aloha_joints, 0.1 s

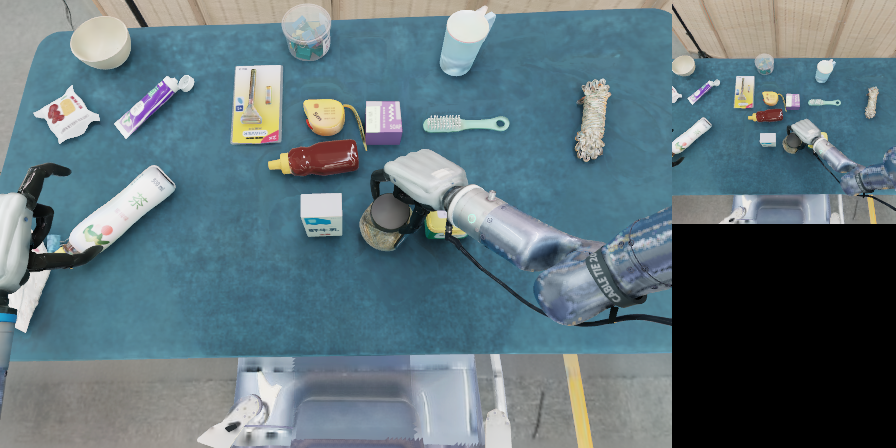R joints 79 -82 -16 -97 -41 56 7, 387 -62 93, -37 53 -76, 82 57 -1, 61, tips -29 89 118, -44 140 131, -41 81 83, -51 85 62, -65 76 51. L joints -18 -68 11 -111 74 105 14, 337 354 227, 57 -38 -73, 83 27 50, 92, tips -17 71 137, -11 153 144, 11 77 95, 23 85 78, 40 86 69. Camera 150 0 715, 33 4 -94, 1 -100 -4
[-0.322, -1.189, 0.192, -1.936, 1.294, 1.833, 0.248, 0.95, -0.017, 0.071, 0.137, -0.011, 0.153, 0.144, 0.011, 0.077, 0.095, 0.023, 0.085, 0.078, 0.040, 0.086, 0.069, 1.377, -1.436, -0.282, -1.691, -0.716, 0.969, 0.118, 0.60, -0.029, 0.089, 0.118, -0.044, 0.140, 0.131, -0.041, 0.081, 0.083, -0.051, 0.085, 0.062, -0.065, 0.076, 0.051]

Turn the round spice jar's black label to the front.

[-0.322, -1.189, 0.192, -1.936, 1.294, 1.833, 0.248, 1.00, -0.017, 0.071, 0.137, -0.011, 0.152, 0.144, 0.011, 0.077, 0.095, 0.023, 0.085, 0.078, 0.040, 0.086, 0.069, 1.413, -1.458, -0.232, -1.795, -0.482, 1.088, 0.004, 0.31, -0.029, 0.089, 0.118, -0.044, 0.140, 0.131, -0.041, 0.081, 0.083, -0.051, 0.085, 0.062, -0.065, 0.076, 0.051]
